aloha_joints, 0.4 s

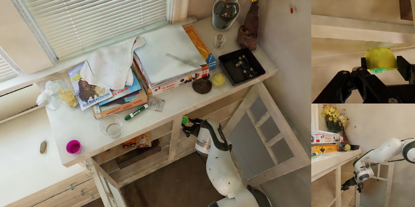R joints 0 92 -11 -46 122 151 -130, 829 -42 -348, 77 32 -56, -40 92 -3, 52. Camera 353 269 979, 44 -11 -89, -25 -97 -1
[0.000, 1.609, -0.192, -0.796, 2.122, 2.632, -2.263, 0.59]

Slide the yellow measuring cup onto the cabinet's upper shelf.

[-0.007, 1.743, -0.248, -0.590, 2.064, 2.642, -2.099, 0.14]
